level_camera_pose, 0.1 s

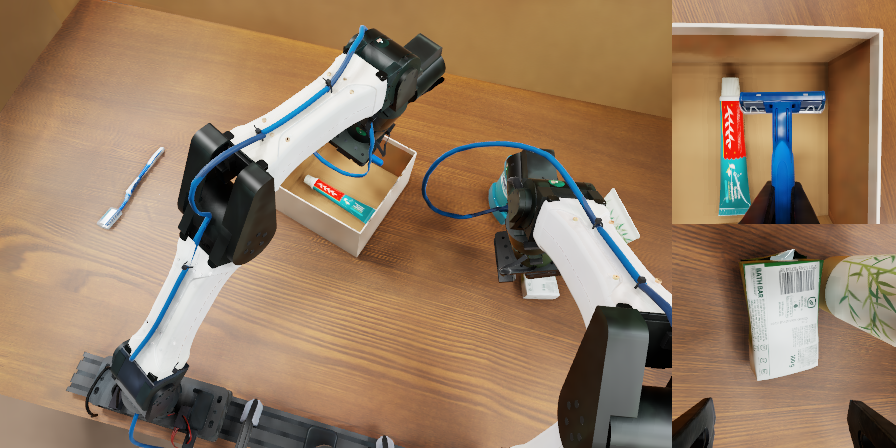R 316 731 270, 39 92 2, 92 -39 -3, 66. L 29 687 471, -21 94 29, 54 -13 83, 10. Camera 823, 0 90 43, 100 -1 0
R579683318539592502592461497066 L507672368479594529554487583010

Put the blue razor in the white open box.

R583693316532595505595468497066 L506684369472592528553491584000
